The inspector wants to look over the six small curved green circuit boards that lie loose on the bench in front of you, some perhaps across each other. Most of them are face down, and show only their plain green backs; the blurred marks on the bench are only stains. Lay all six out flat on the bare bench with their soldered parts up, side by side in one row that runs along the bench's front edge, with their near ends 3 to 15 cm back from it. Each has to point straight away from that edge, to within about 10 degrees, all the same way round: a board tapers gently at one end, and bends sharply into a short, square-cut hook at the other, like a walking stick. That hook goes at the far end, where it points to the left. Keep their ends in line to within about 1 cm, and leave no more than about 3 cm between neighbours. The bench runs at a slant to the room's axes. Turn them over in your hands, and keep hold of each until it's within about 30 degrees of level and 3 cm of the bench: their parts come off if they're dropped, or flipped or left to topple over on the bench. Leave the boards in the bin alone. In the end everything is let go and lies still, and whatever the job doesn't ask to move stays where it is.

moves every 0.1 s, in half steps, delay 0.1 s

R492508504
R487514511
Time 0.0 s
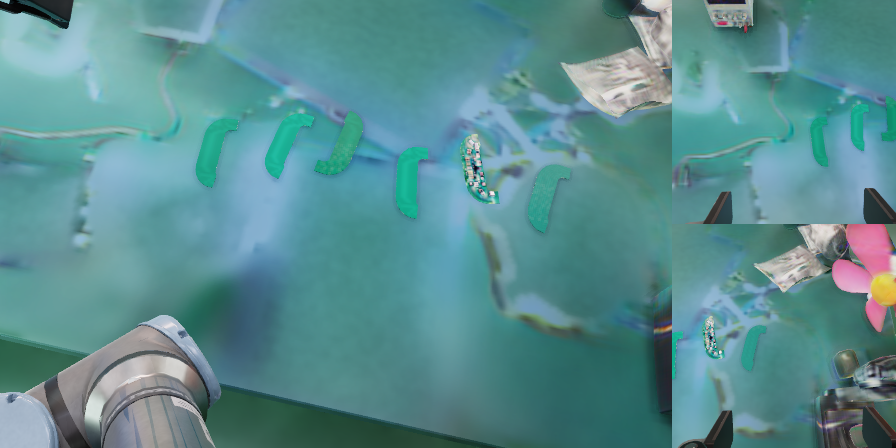C563 R608614324509588546598499481088 L429614363510588546598499480087

R458546532498500500500
R431574552496500500500
R400606574488498503490
R377632589482496503490
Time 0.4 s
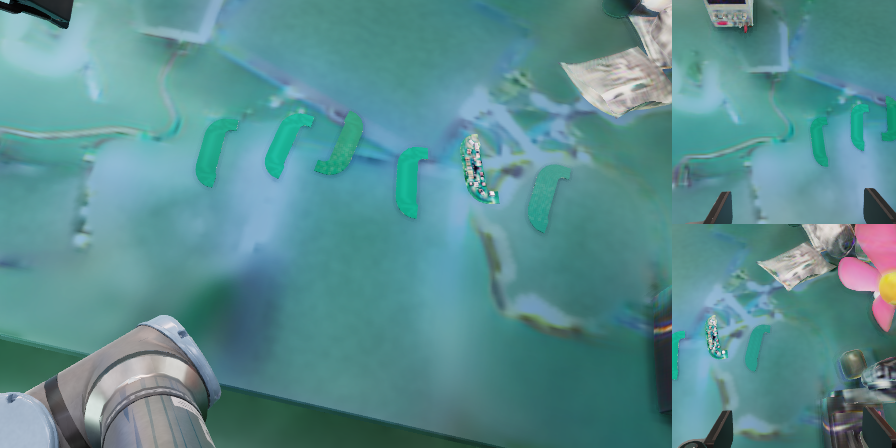C563 R603618327509589545598499481088 L429614363510588546598499480087

R363648600474496503483
R355658604470494504483
R351662604464494504485
R350666604460492506486
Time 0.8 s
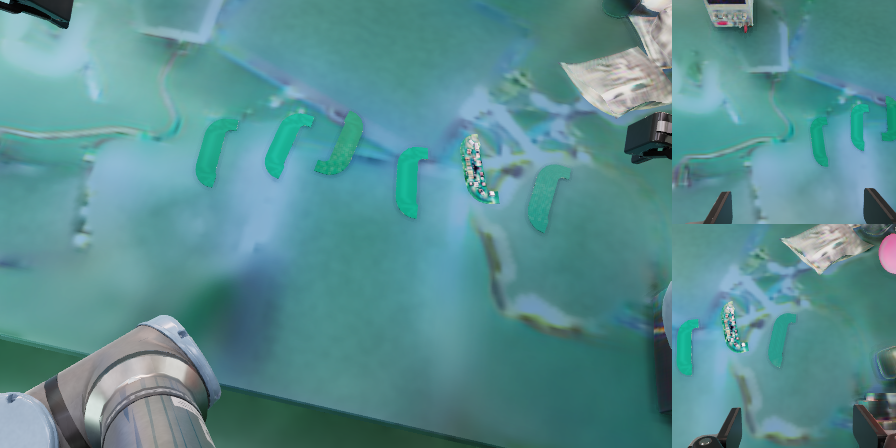C563 R588635339507593536598499483074 L429614363510588546598499480087

R349668602458492506485
R351668604458492506485
R353670602460494506488
R353670602460494506488
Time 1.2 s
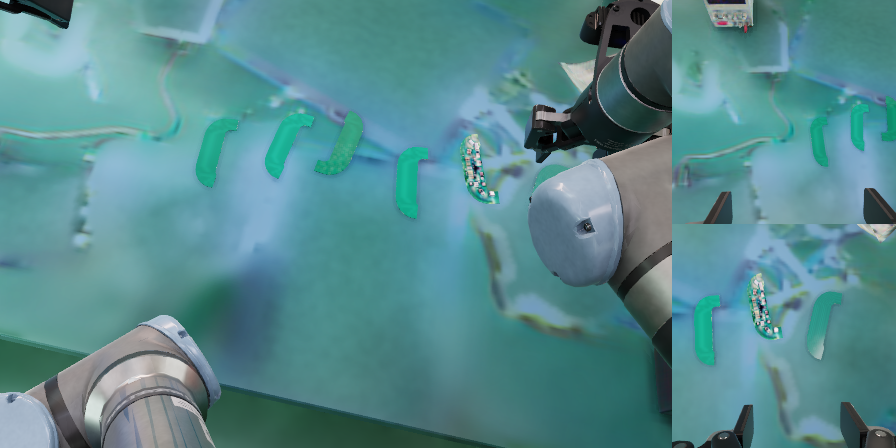C563 R570655352504598520599499486060 L429614363510588546598499480087

R355674602466494506495
R357676602470494506500
R365678598478496505500
R371678593484498503500
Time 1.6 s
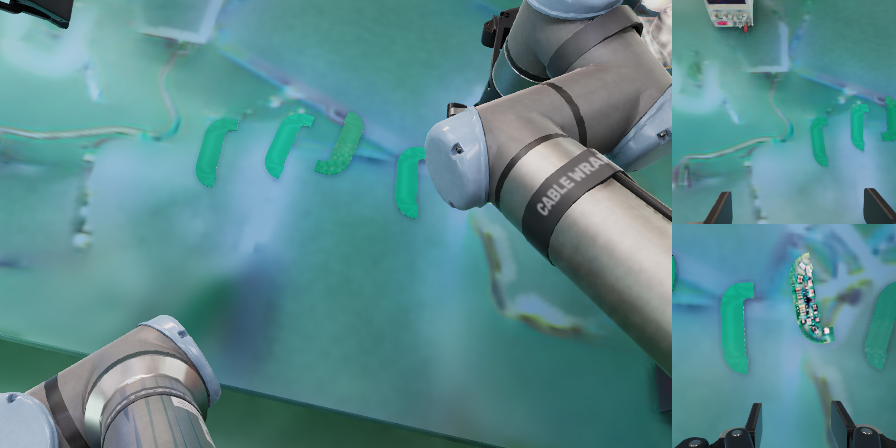C563 R553676364501600505599499489051 L429614363510588546598499480087

R394662576490498503500
R413644561
R440608541
R461578526
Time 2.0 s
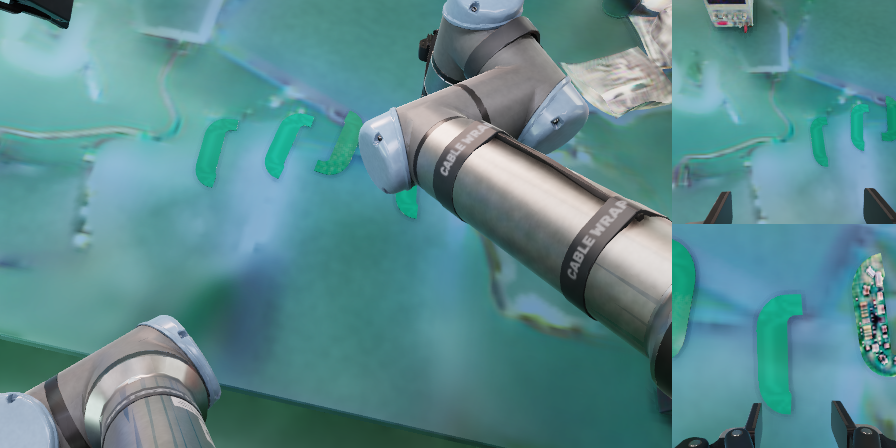C563 R540696373500600500599500490051 L429614363510588546598499480087

R479548515
R488526509
R492512506
R496506504
